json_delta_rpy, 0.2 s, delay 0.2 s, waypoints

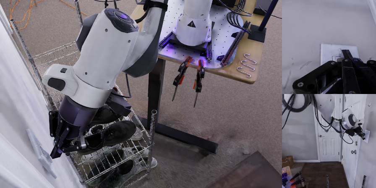R 806 -142 308, 57 -29 -77, 45 89 0, 0. Camera 947 127 863, -54 -22 -81, -38 93 0

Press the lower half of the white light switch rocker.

{"arm": {"position": {"x": 7.8, "y": -3.3, "z": 0.0}, "rotation": {"roll": 0.0, "pitch": -0.1, "yaw": 0.0}}}
